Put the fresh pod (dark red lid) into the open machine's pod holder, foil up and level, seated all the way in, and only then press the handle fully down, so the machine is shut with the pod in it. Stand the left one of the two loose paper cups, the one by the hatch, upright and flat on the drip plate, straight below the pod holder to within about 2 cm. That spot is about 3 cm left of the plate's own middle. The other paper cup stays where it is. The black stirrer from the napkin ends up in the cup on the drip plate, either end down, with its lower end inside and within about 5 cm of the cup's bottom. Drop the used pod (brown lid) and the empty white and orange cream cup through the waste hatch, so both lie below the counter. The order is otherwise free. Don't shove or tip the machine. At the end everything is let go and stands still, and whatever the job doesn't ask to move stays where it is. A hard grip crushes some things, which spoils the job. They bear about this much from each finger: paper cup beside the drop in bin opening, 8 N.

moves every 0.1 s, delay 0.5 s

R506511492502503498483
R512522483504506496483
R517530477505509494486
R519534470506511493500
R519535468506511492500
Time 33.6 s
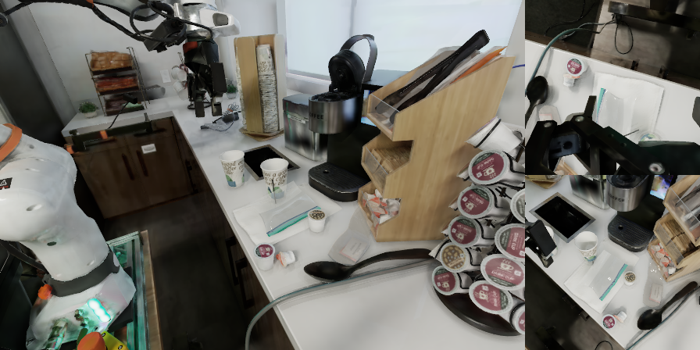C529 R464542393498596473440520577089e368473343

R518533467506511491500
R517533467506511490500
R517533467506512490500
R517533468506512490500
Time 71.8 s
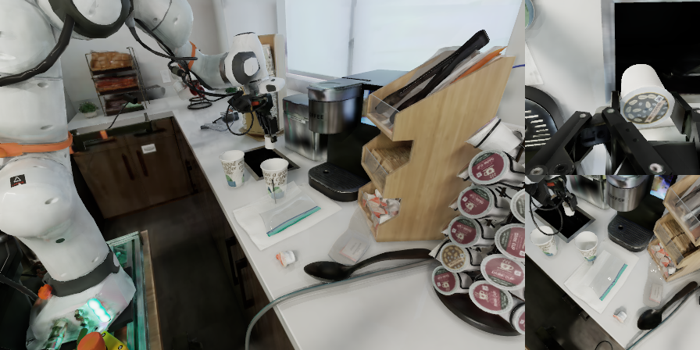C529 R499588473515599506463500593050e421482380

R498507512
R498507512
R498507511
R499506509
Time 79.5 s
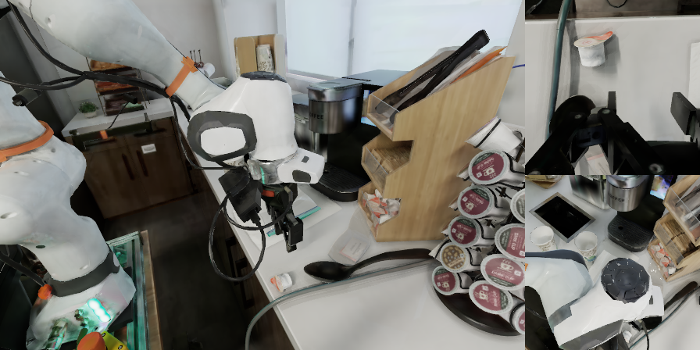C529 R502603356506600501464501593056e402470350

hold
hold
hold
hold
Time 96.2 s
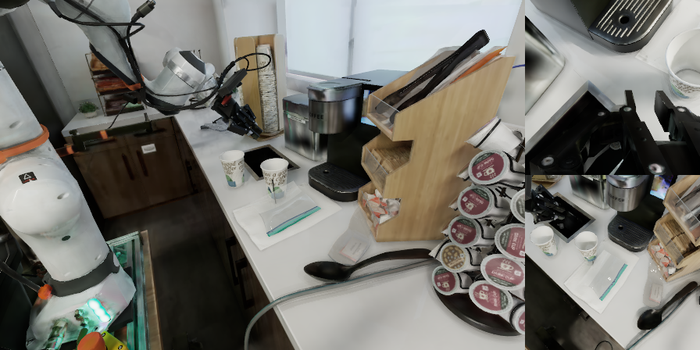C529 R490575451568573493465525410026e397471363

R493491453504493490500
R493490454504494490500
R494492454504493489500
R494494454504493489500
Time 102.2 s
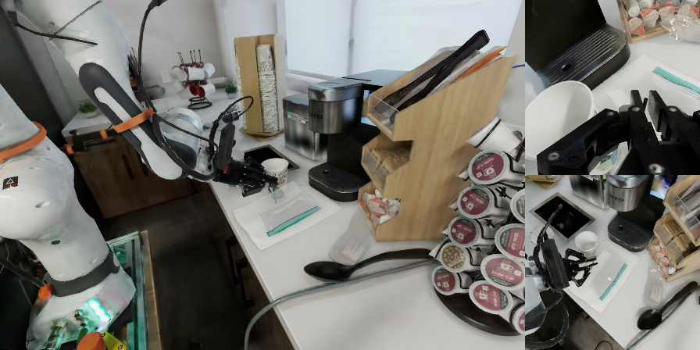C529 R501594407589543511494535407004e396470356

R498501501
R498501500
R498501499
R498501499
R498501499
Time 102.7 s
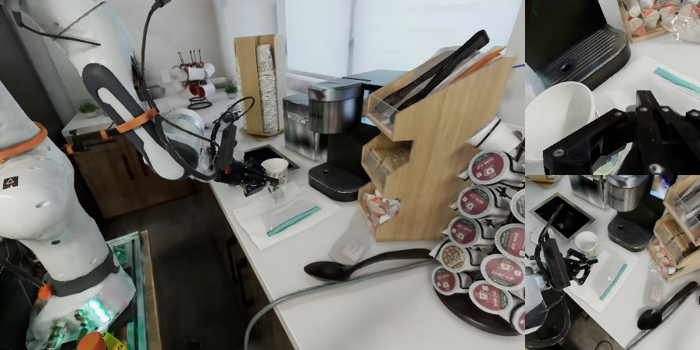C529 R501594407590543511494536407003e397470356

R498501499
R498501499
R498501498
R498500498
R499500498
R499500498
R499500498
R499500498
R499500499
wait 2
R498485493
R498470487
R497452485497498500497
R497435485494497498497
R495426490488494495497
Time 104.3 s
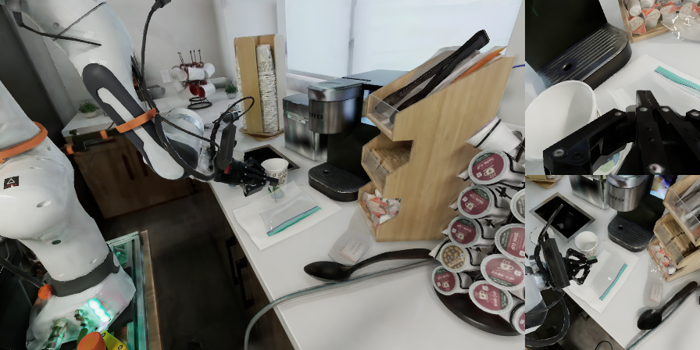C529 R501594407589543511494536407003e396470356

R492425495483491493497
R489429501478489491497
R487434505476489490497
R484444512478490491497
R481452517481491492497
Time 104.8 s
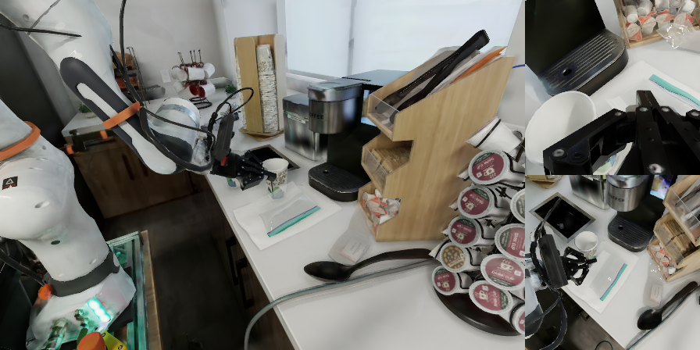C529 R500586405588546511494533406003e387470350

R479465525487494494497
R477475531492496496497e466512507
R478482533495498497497e475509509
R479486535496499498497
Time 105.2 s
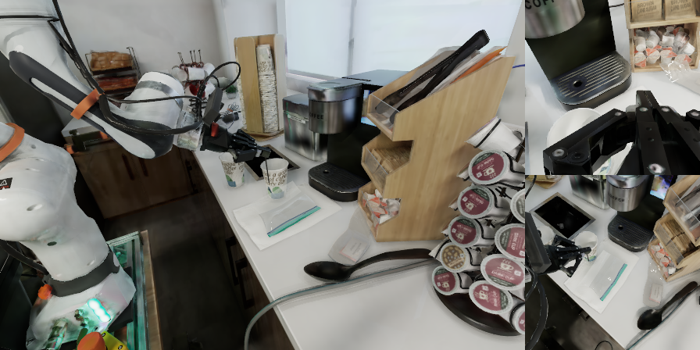C529 R496569406590543511505515401003e370472343

R481488536497500497497
R482488537497500497497
R482488542498499497497
R481487547498499497497
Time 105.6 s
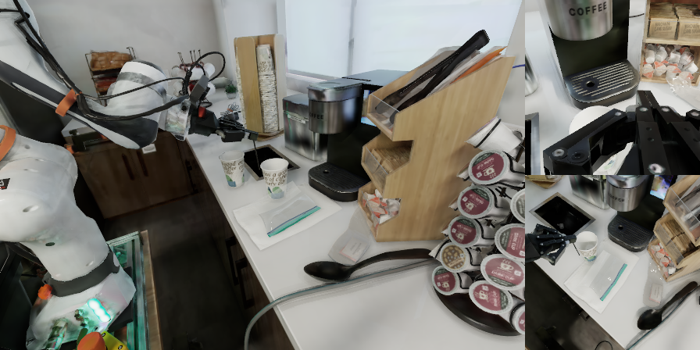C529 R489561415591541511511503401003e359476342

R481488548498499497497
R481490550
R483492549
R485493546
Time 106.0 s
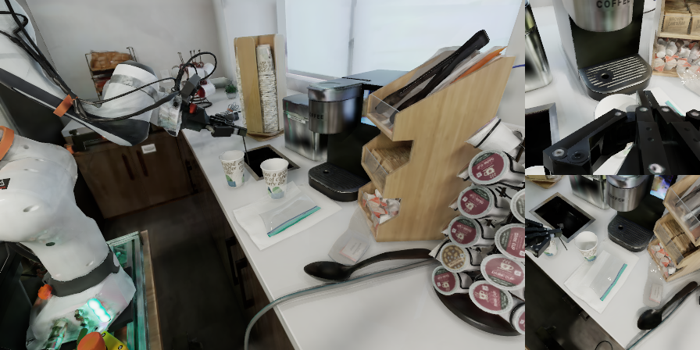C529 R481560424591541510510502401003e356477344

R488493541
R494493532
R495493529
R496492526
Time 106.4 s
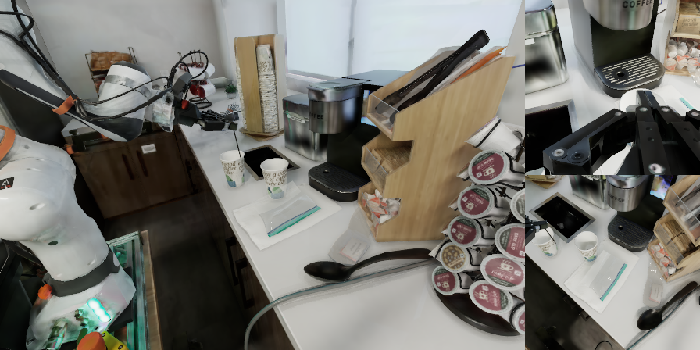C529 R474559434591539510511501401003e357476345

R495492526
R495491525
R496491523
R496491522
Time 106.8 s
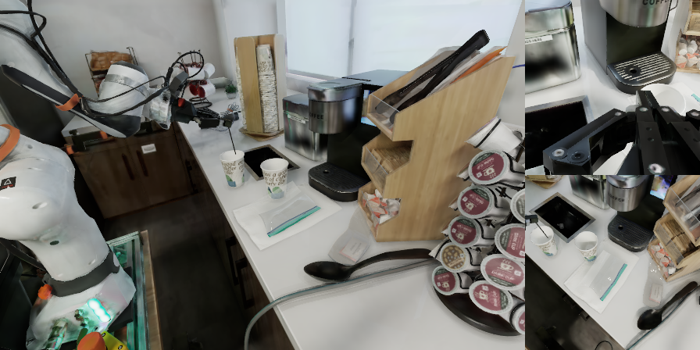C529 R470559442591539510511501401003e360475348

R496491522
R496491522
R497491519
R499491517
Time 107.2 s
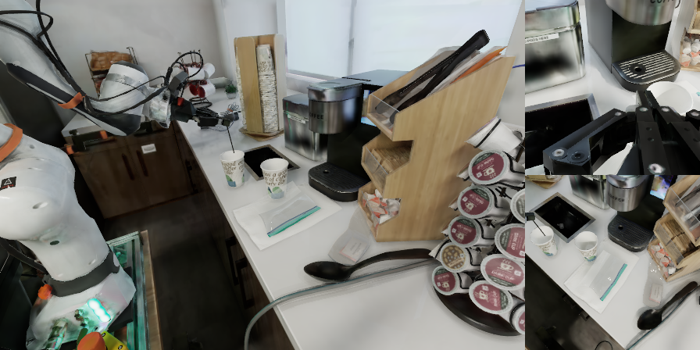C529 R468560446591539510511501401003e362474350

R500491515
R500491514
R500491513
R500491513
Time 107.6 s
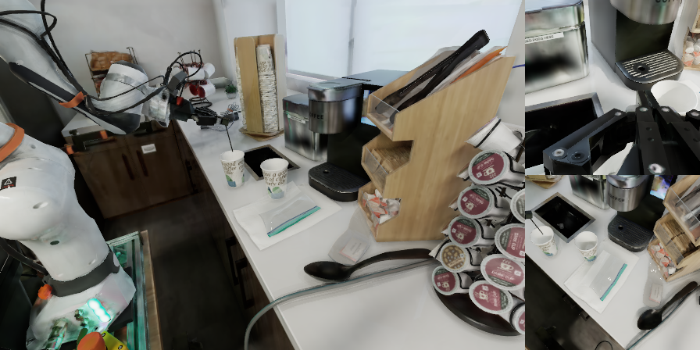C529 R467559448591539510511501401003e363474351

R501492511
R501495508
R502498504
hold
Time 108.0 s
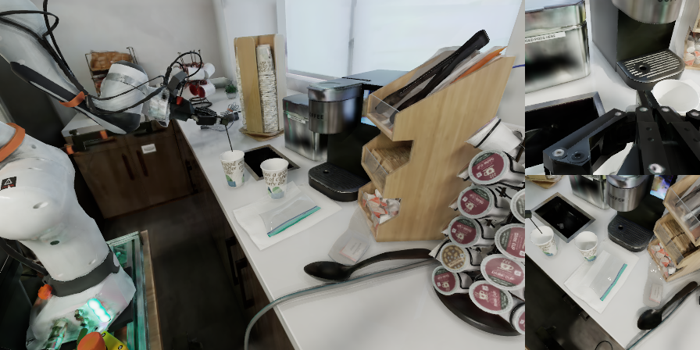C529 R466559449591539510511500401003e364473351

R502501499
R501501498
R501500498
hold
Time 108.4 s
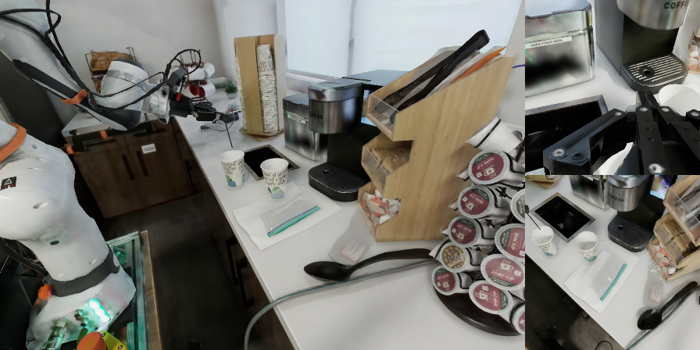C529 R466557453592539511512500401003e365473352

hold
hold
hold
hold
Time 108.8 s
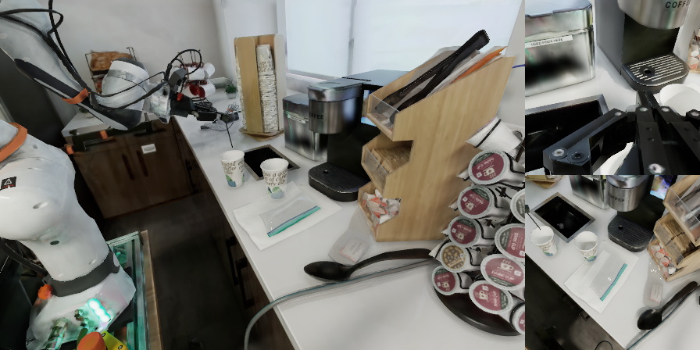C529 R466557453592539510511500401003e366473352

R500514499
R499529499
R500539499
R500547500
R501548501
R501545502
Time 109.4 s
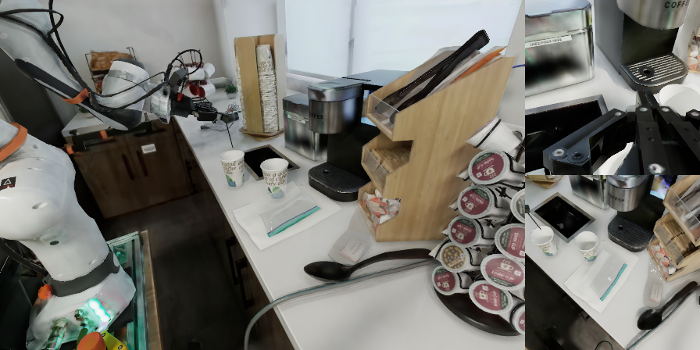C529 R467558452592539510511499401003e366473353

R501538503
R501532503
R500525504
R500521505
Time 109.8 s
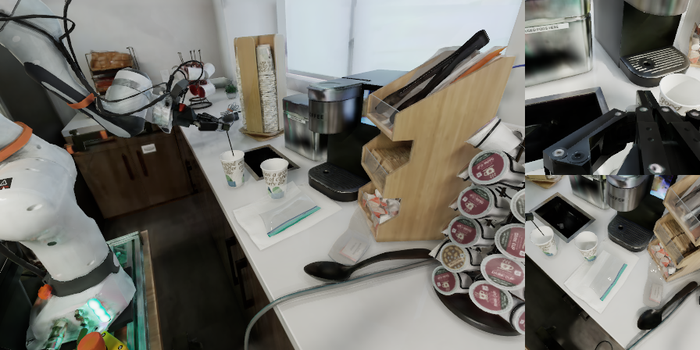C529 R466567452592538510511498401003e370472357

R500517506
R501514506
R501510507
R501510506
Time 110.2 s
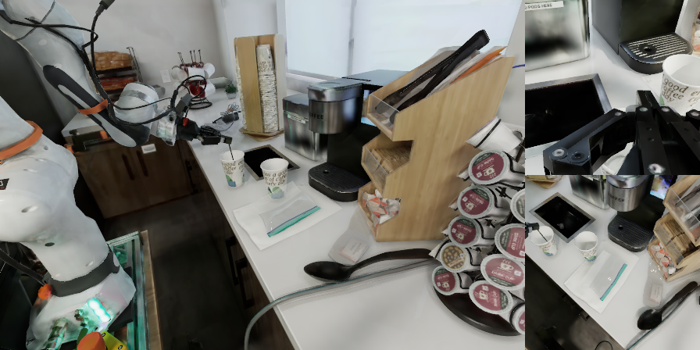C529 R466577451592539509511498401003e378471363

R501510506
R501511506
R501510506
R501508506
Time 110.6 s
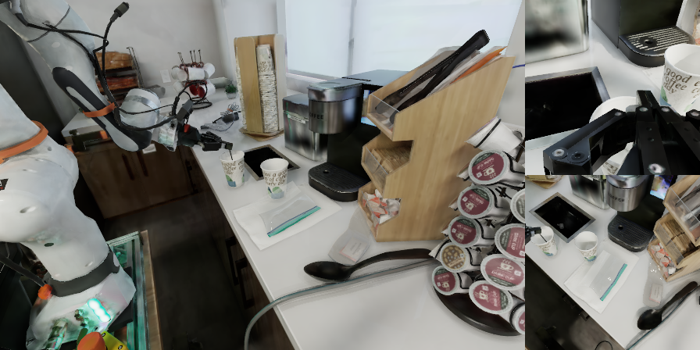C529 R466582451592539509511498401003e383471366

R501505506
R500503506503499500540
R500502505503499500540
R500502504502499500540
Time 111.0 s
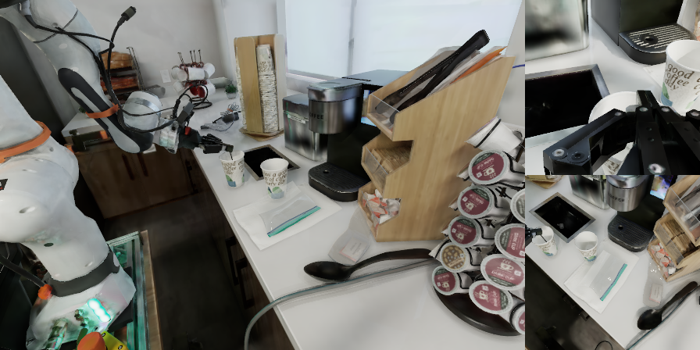C529 R466584451592539509511498401003e386471367

R500501502501499500540
R500501501501500500540
R500500500500500500540
R501500500500500500540
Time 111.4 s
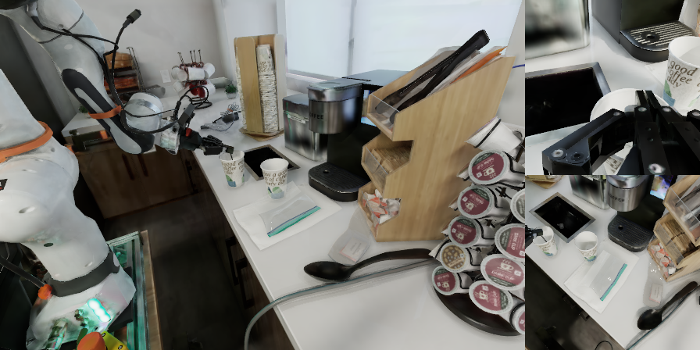C529 R466585451592539509511499401010e388471368

R500500500500500500537
R500500500500500500528
R500500499500500500518
R500500499500500500509
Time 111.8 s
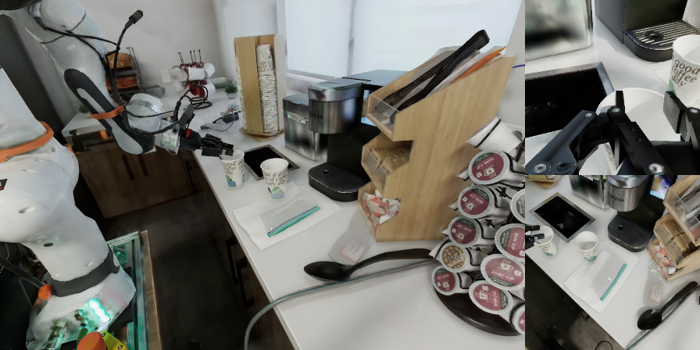C529 R466586452591539511511500401052e389471368

hold
hold
hold
hold
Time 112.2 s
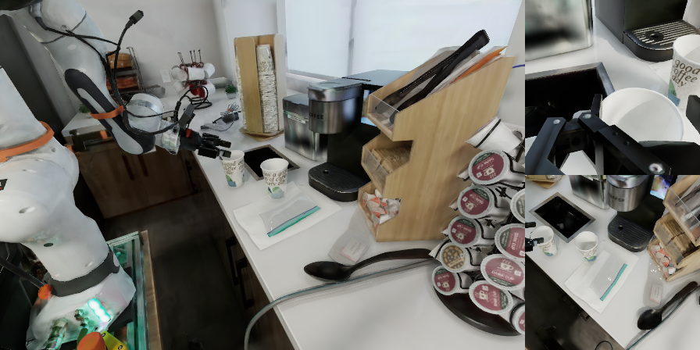C529 R466586452591539511512500401084e389471368

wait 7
R489500499500500498500
R478500498500500496500
R468501498501500493500
R460504497501500492500
R466519497500501494500
R475534497500501497500
R485544497
R499551501
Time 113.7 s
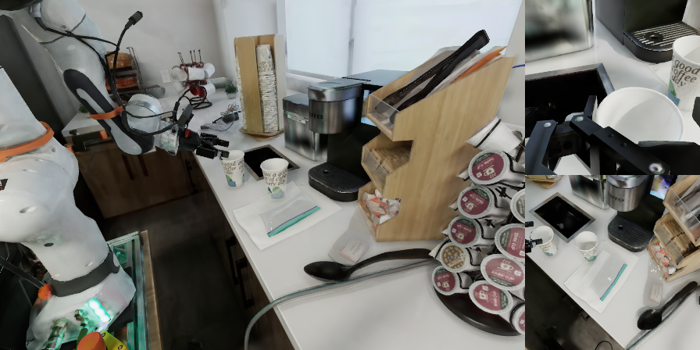C529 R464585453593536511512500401089e390471369

R507552504
R512547507499502502500
R516537509499502502500
R517526510
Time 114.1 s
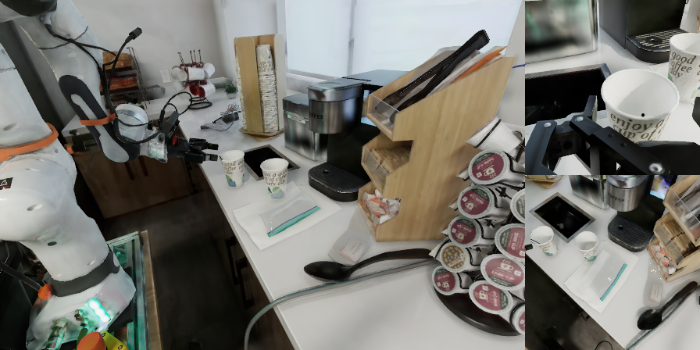C529 R455589452595529513513501401089e396473374

R517517509
R512509508
R510505505
R509503504
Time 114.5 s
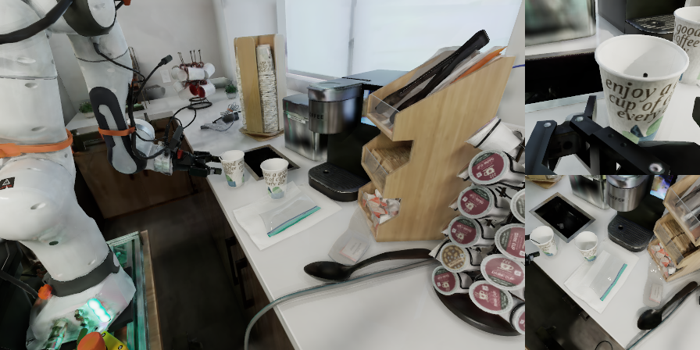C529 R458600451595530513513501401089e410478382

R509502502
R510503502
R510504501
R507504502
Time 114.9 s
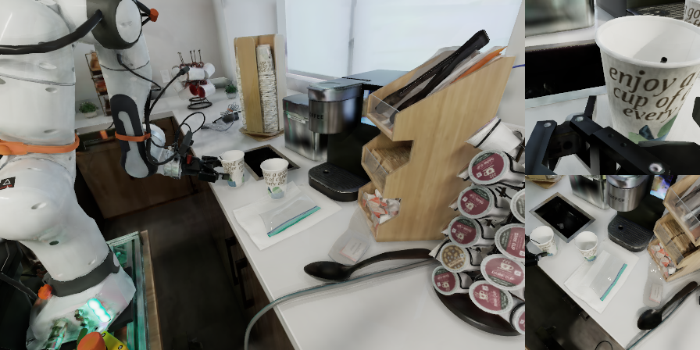C529 R463606453594531512512501401089e418483385

R507505501
R506505501
R505504501
R504504501
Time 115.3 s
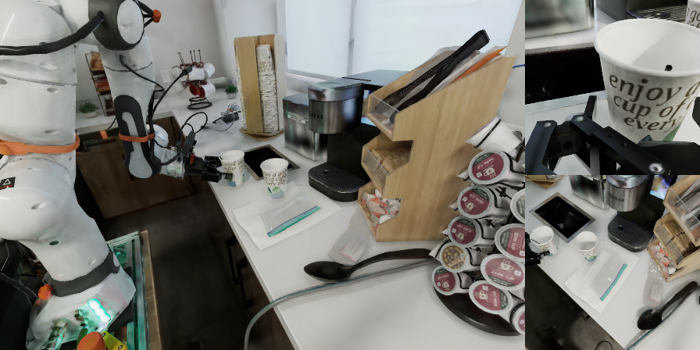C529 R466606453595530512512501401089e419483386

R502504502
R501504502
R501504502499500502491
R501504502499500502491
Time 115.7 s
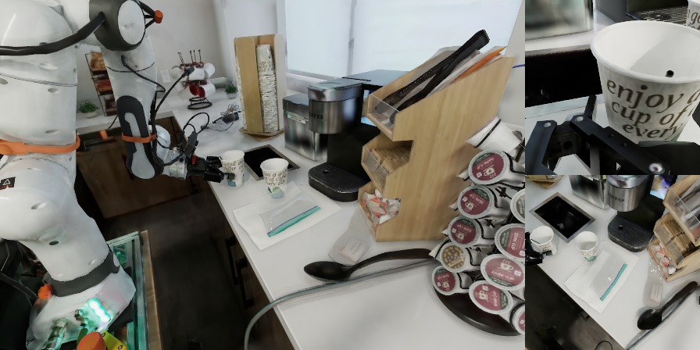C529 R468606453595529512512501401089e420483386

R501504502499500502493
R501503502
R501502501
hold
hold
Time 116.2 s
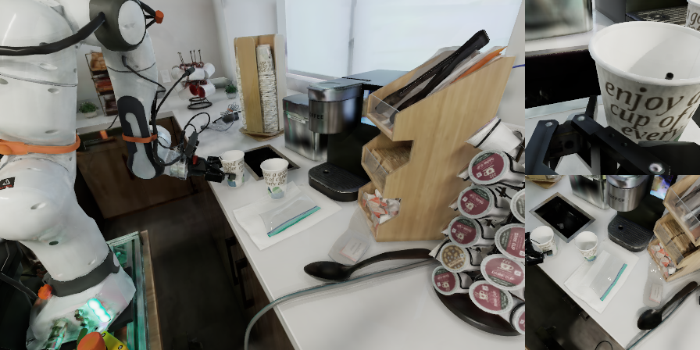C529 R468606453595529511512501401083e420484386

hold
hold
hold
hold
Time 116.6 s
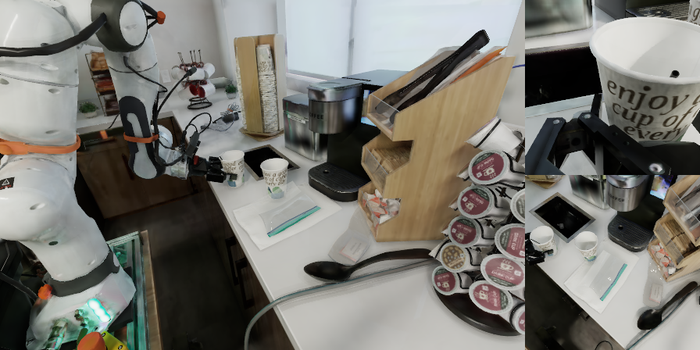C529 R468607453594531511511501401080e421484386

hold
hold
hold
R499492500
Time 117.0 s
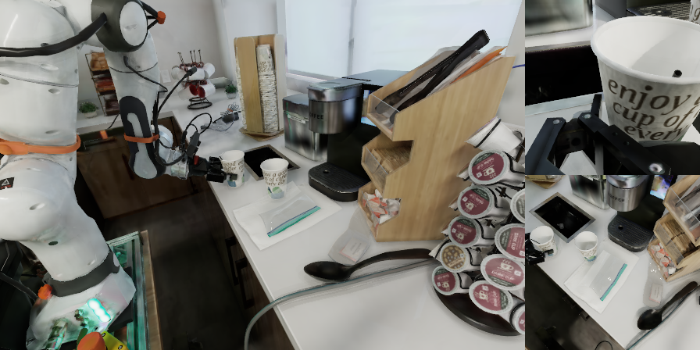C529 R468607453594531511512500401080e421484385

R499485500
R500478500
R500472498
R500462496
R499454494
R510453493500505498500
R522455492500507498500
R534468493500511498500
